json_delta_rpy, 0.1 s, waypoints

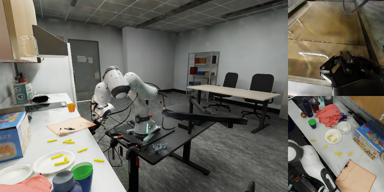R 362 -325 8, 66 -22 -72, 20 97 -11, 23. Camera 811 850 612, -68 -70 -21, -71 70 0

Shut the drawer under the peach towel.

{"arm": {"position": {"x": -12.5, "y": 12.1, "z": 3.1}, "rotation": {"roll": 1.9, "pitch": 6.5, "yaw": 2.7}, "grip": 0.28}}
